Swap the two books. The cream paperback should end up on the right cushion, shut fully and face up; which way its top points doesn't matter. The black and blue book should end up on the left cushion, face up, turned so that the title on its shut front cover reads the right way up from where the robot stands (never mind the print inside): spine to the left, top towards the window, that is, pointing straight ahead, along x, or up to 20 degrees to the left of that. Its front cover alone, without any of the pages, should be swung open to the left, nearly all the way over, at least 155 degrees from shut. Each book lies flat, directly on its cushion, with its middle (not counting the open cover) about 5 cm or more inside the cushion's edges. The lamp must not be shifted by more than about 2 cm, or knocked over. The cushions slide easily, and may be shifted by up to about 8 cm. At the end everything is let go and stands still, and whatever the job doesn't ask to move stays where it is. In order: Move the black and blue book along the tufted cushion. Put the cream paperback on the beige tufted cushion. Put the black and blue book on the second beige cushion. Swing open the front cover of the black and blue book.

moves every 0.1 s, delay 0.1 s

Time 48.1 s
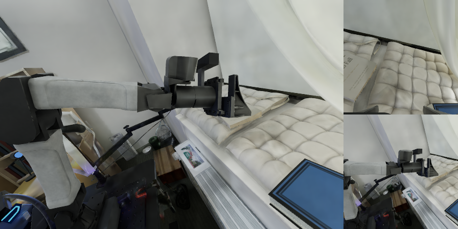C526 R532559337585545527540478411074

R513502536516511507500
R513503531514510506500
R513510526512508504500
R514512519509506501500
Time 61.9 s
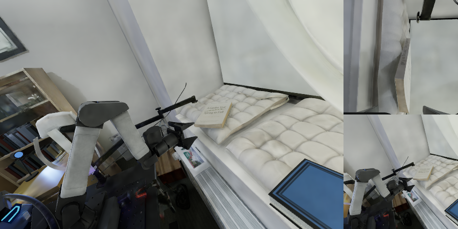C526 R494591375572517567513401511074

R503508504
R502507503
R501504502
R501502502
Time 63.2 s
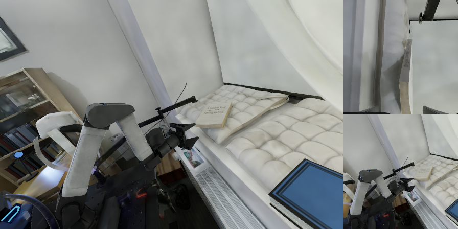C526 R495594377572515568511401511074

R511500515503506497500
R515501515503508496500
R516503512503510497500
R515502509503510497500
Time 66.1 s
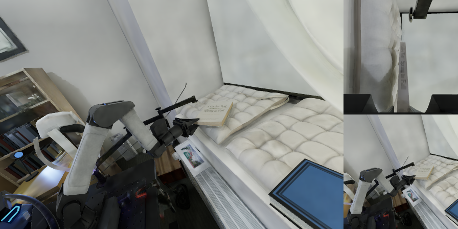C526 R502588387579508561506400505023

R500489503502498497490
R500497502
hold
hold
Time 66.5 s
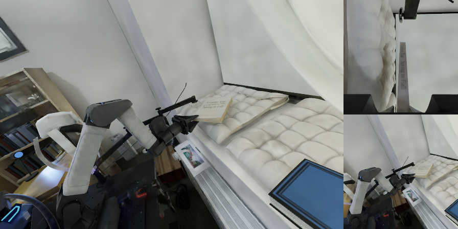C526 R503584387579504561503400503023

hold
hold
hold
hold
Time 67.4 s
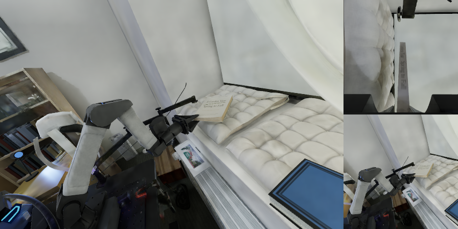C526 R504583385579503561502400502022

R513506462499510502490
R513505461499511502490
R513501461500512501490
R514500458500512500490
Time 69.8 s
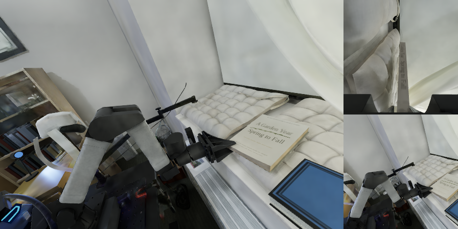C526 R524589335598506520506400503022

R501524499500502504490
R501520498500502503490
R502515498
R501515499501502502490
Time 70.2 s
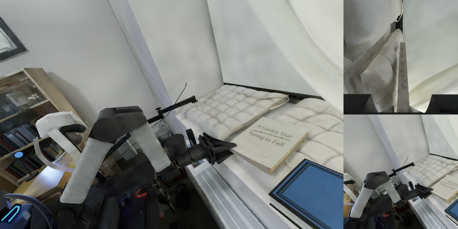C526 R524592335598507520507400503022

R501515498501502502490
R501515498501502502490
R501514498501502503490
R500513498500502503490
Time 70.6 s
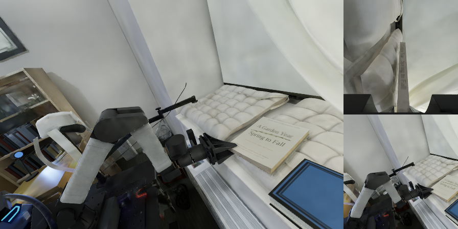C526 R524592335598506520506400503022

R499512498500501503490
R498512498500501503490
R497511498500501503490
R497510498500501503490
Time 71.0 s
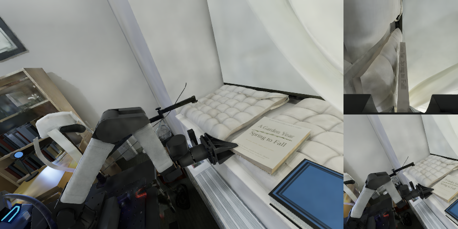C526 R525593335598506519506400503022

R497510498500501503490
R497509498500501503490
R497509498
R497508498
R497508498
R497508498
R498507497
R498507498
R498506498
R498506498
R498506498
R498506499
R498505499
R498505499
R498504499
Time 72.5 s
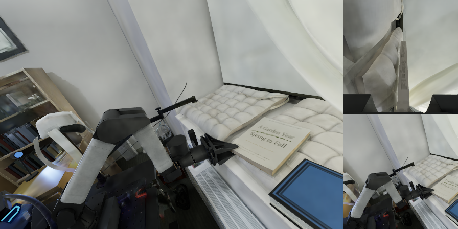C526 R525594334598507518506400502022

R498504499
R498504500
R498504500
R498503500
R499503500
R499502500
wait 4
R500501500500499500539
R500501500500499500539
R501498502500499499535
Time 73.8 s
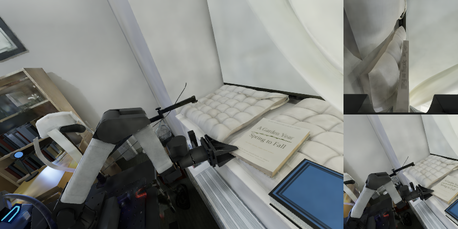C526 R524597334598510518510401503037

R504487504501499496513
R507479505501499494500
R507480504501499494500
R507481504501499494500
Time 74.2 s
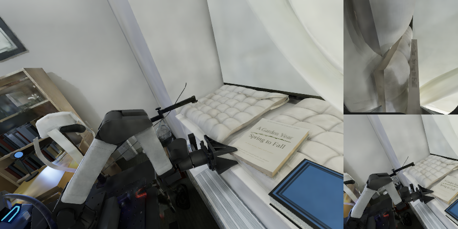C526 R523600333598513517513401503061

R506482504501499495500
R506483504500499495500
R499482503500499496500
R491481501500499498500
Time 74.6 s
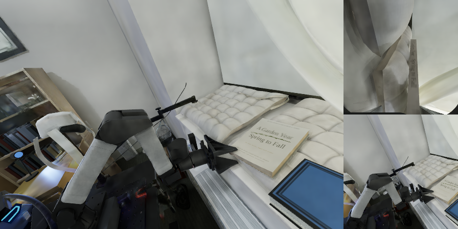C526 R523599333598512517512401503061

R477481497499499501510
R465481495499499503510
R469485487499500504507
R477488479500501503500
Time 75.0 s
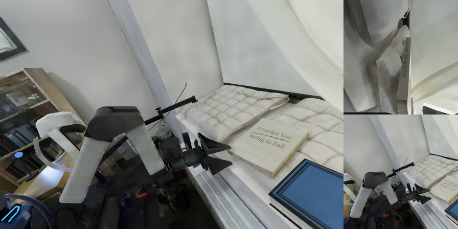C526 R516594331597514517514401504073

R488490467500503501500
R494492459500504501500
R498493460
R499492463500501500500
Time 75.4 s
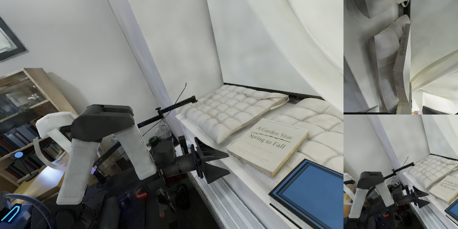C526 R513592320598516511516401503073

R499492465500500500500
R498492463500500501500
R498493477
R498493477499498500500
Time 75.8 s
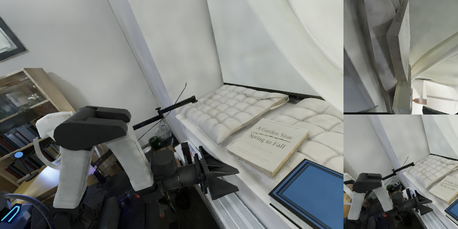C526 R513590305599516506516401501073

R498496474499498501500
R497497470499499502500
R497496479
R500497486
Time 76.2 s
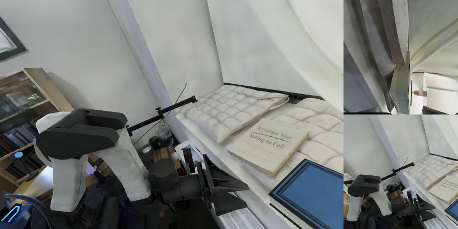C526 R514589294599516502516401500073

R502500488499497501500
R503502488499497501500
R504500490
R507503498498497500500
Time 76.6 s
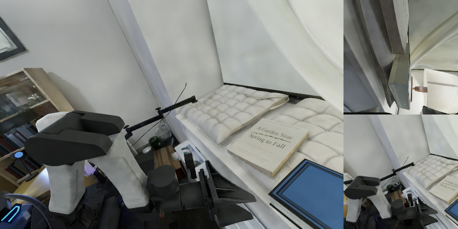C526 R514589289599517502517401500073

R509506502498497501500
R509510503499497502500
R507516503499498503500
R505519503499498503500
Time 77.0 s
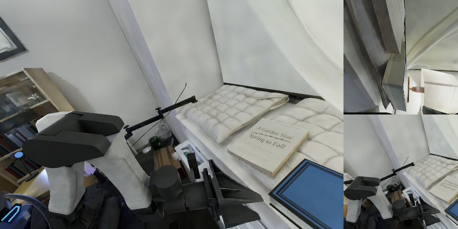C526 R517587288599514502514401500073

R505520502499498503500
R504517502499498503500
R503512502499498502500
R501510503499498502500
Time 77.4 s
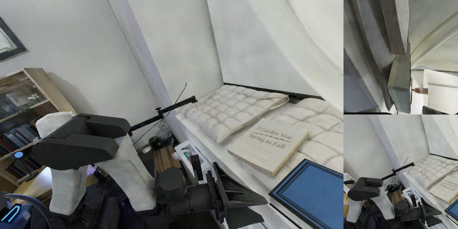C526 R519590288599515502515401500073

R500510503499498503500
R500511503499498503500
R500511502499498503500
R500509502499498502500
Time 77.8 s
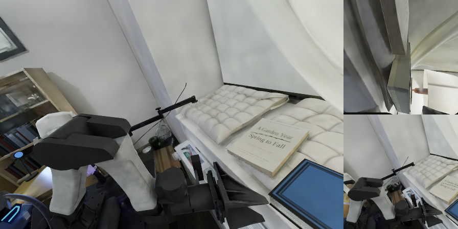C526 R519591288599515503515401500073

R499507502
R500503501
hold
hold
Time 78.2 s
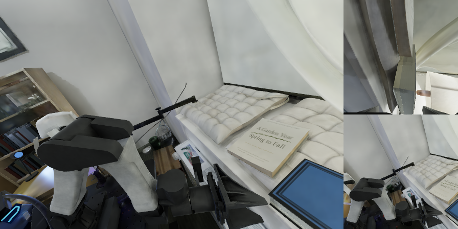C526 R519593289598517504517401501073

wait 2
R507500499500501498500
R515500499500501497500
R523499500500501495500
R527498500500501494500
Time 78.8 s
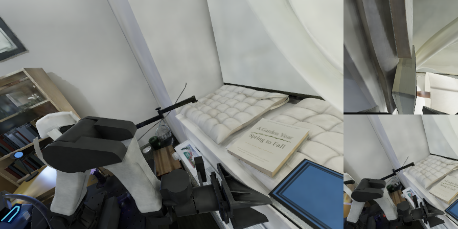C526 R522593289599515504515401501073

R527500501501501494500
R525502501501502495500
R519501501501502497500
R514500500
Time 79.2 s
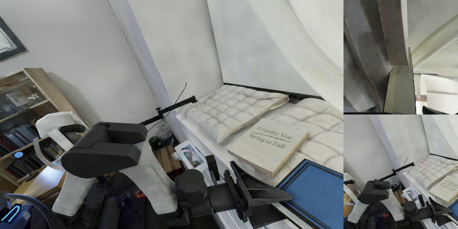C526 R532593289600507504507400502073

R508500501
R503500501
R500503502501501501460
R499504502501501501460
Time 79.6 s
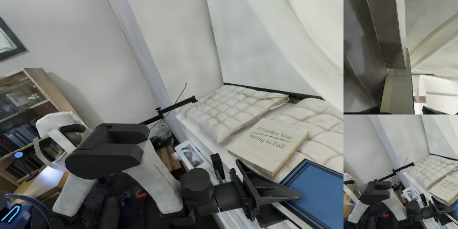C526 R535592288600506504506400502066

R499503502501501501460
R499500502501501500460
R499500502501501500460
R499500501501501500460
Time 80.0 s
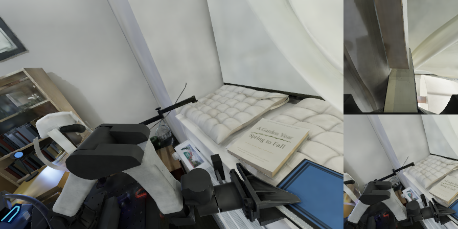C526 R535593288600507504507400502044

R499493501
R500487501501501499490
R499473500501501498490
R500459500501500497490
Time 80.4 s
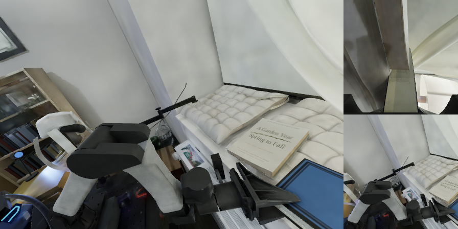C526 R535592289600507503507400502044

R499449500501500496490
R499442500501500493490
R500449500500500492490
R501454500499500491490
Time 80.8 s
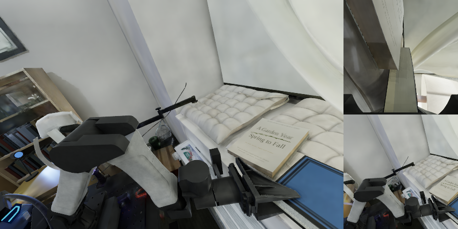C526 R534589289599512502512401500044

R502457500498500491490
R502457500498499491490
R502457500498499491490
R502459500498499491490
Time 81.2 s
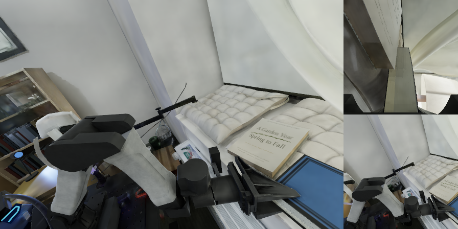C526 R534587289599512502512401499043

R504463500498499491490
R505465500497499491490
R505469500497499492490
R504476500497499494490
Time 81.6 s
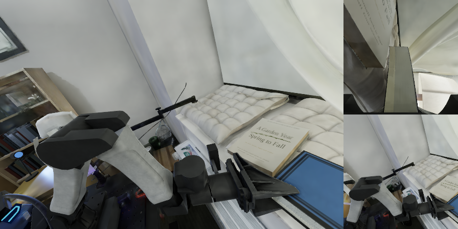C526 R534583289600509502509400498043

R503486500497499496490
R502495500
R502500500
R502501500
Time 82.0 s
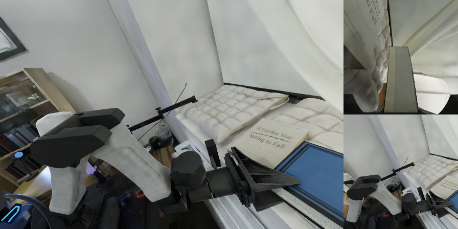C526 R534578289600505503505400500043

R502501499
R502502499
R502502500
R502501500
R502501500
R502501499
R501502500
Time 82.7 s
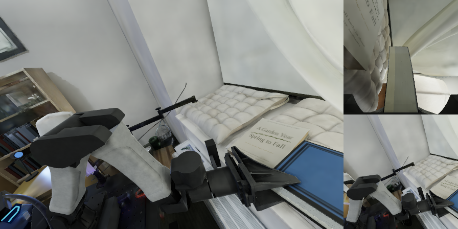C526 R534577289600504503504400501043

R500503500
R500504500
R500505500
R497504508
R495504516
R490504528501498501490
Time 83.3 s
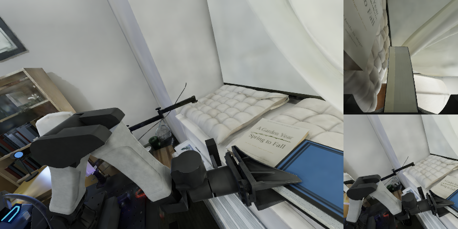C526 R535577290600504503504400501043

R485505540501496501490
R483507538500496502490
R480509538500494504490
R478507535500494503490
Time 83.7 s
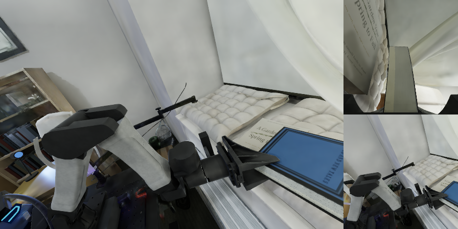C526 R533577302599502510502400501043

R477503535500494502490
R481498526500496501490
R482496529500492501490
R481493531501489500490
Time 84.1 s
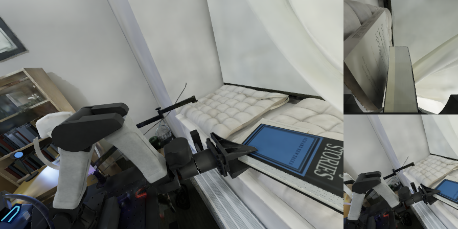C526 R529580314598505518505400502043

R483491525501490499490
R483491530501486499490
R483492534501482500490
R482493535501478500490
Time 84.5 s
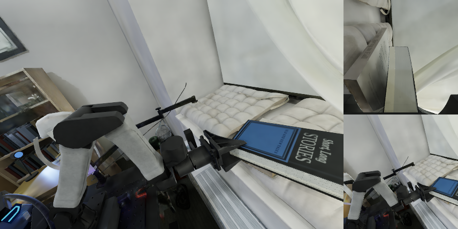C526 R526580322596505528504400502043

R482494536501476500490
R482494535501475500490
R482494533500474500490
R481494532500474500490
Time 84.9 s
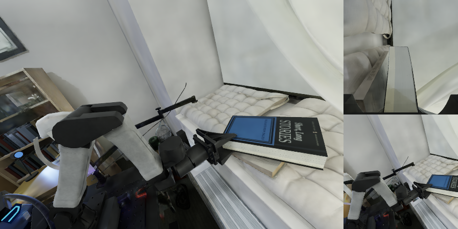C526 R523580332587505549504400502043

R481494530500474500490
R482494528500475500490
R484494528500475500490
R485493529501475500490
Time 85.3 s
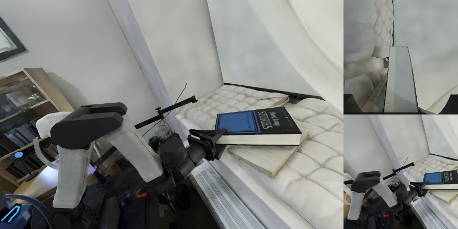C526 R519580341572505569505400503043

R487490530501474499490
R488490530501474498490
R487495529501474499490
R486500528500474500490
